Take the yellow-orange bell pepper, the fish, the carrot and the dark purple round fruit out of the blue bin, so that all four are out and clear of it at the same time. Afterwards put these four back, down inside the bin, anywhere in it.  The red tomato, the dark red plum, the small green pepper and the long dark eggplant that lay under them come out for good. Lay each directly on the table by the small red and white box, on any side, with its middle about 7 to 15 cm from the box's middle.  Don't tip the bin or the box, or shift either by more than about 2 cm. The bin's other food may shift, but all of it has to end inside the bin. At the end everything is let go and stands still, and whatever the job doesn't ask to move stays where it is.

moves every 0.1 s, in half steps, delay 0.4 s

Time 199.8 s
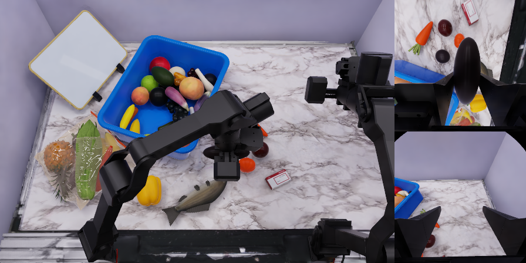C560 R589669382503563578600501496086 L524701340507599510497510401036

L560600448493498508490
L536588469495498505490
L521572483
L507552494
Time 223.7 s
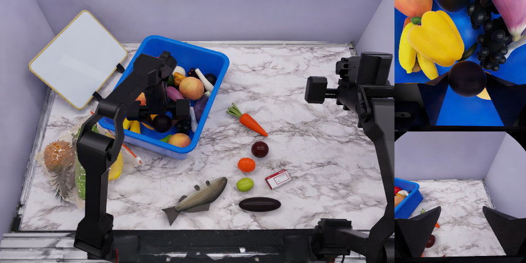C560 R589669382503563578600501496086 L472725381505599491600495501056

hold
hold
hold
L500500498500500500520
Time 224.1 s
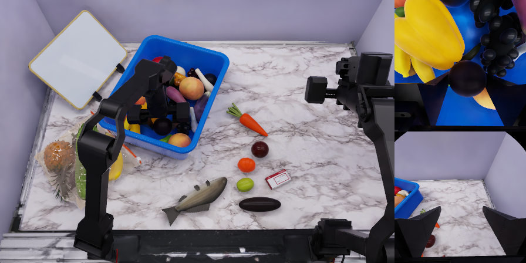C560 R589669382503563578600501496086 L472727381505599490600495501056

L500498500500500500520
L498480500500500500519
L497462503
L505436493502506498500
L511418483503510493500
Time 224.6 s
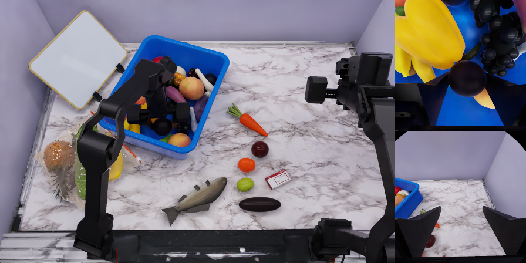C560 R589669382503563578600501496086 L472727381505599491600495501075

L533410454508526488500
L551412427513536485500
L567430405519546494500
L572446400525546503500
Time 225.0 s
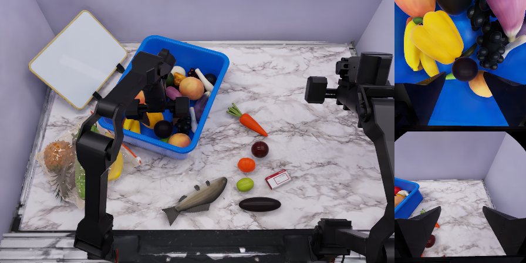C560 R589669382503563578600501496086 L473716380507599492600493499074

L573470394529546518500
L572484392529546528500
L572510392524546534500
L573528394520546534500
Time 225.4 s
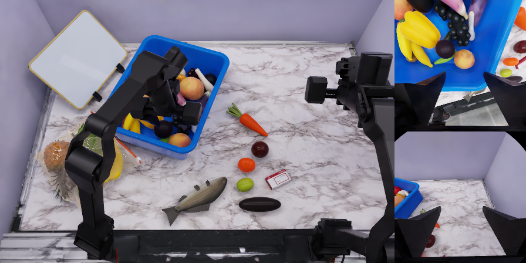C560 R589669382503563578600501496086 L486701363511599500594489469074

L565562408503550522500
L558586421486552509500
L540596450477542499500
L528596469478532493500
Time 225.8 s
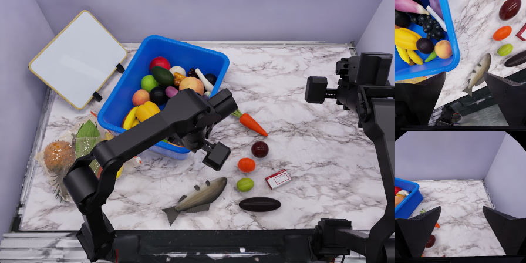C560 R589669382503563578600501496086 L500701342494598517578515440074

L512574489487518495500
L505552495495508497500
L502524500
L496510499
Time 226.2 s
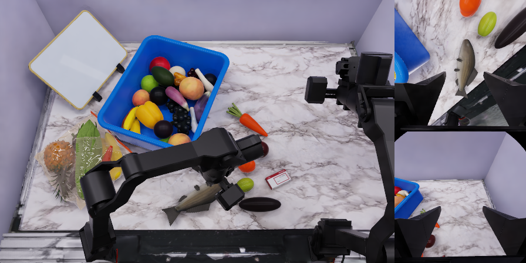C560 R589669382503563578600501496086 L509719330496600507557508418074

hold
hold
L503516505511498506500
L506530509521498512500
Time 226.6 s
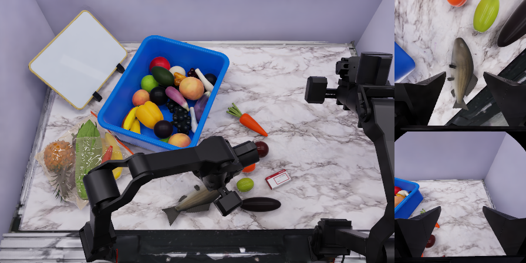C560 R589669382503563578600501496086 L510725329498600505554505416074

L504536509521498512500
L502536508516498509500
L497534507509498504500
L497530505
L497516503500500500460
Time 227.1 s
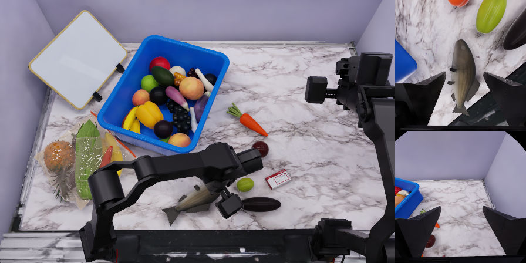C560 R589669382503563578600501496086 L510730330492598516554517417074

L500506500500500500460
L500500500500500500460
L500500498500500500460
L500502498500502500460
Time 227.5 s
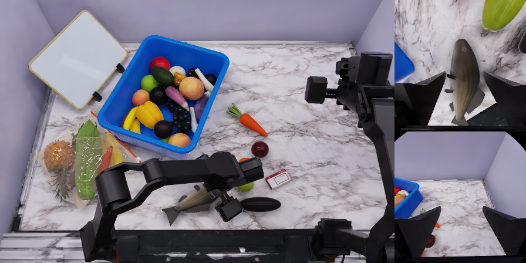C560 R589669382503563578600501496086 L510735332491598519554521419060

L500502498500500500460
hold
hold
hold
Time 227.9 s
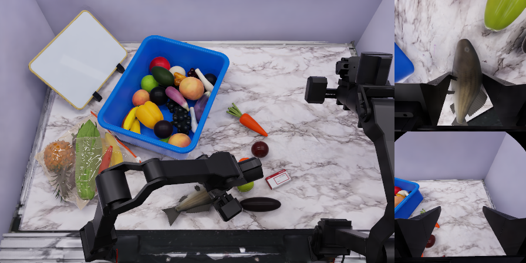C560 R589669382503563578600501496086 L510735332491598519554521419053

hold
L500482500
L501464496
L498428500500502502490
L493400506503502503490
L483378524506506507490
L468370540507508511490
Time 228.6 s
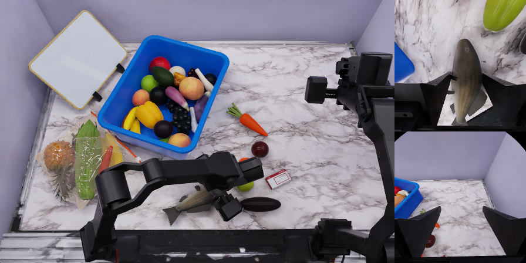C560 R589669382503563578600501496086 L510732331491598519554521419053

L457382567506518507490
L449396583505528505490
L442432607502540498490
L438456618500548492490
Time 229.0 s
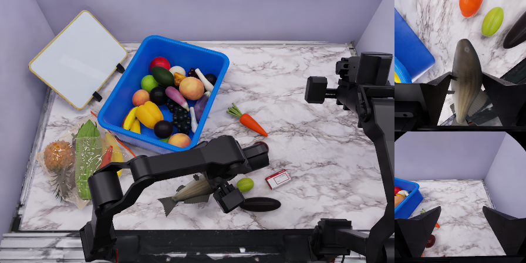C560 R589669382503563578600501496086 L507710335486597522550526417053

L434486625499548486490
L433500623500546484490
L440522618499546488490
L451538613501548494490
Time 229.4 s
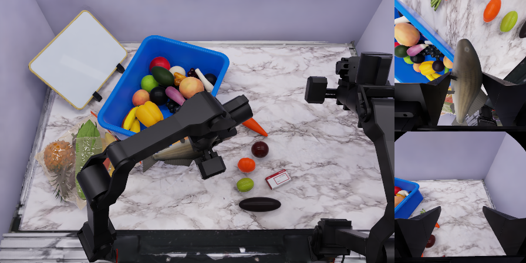C560 R589669382503563578600501496086 L496695356493597525528526408053

L482564592498550509490
L504580575500548518490
L514578544500534516490
L510568526500518510490
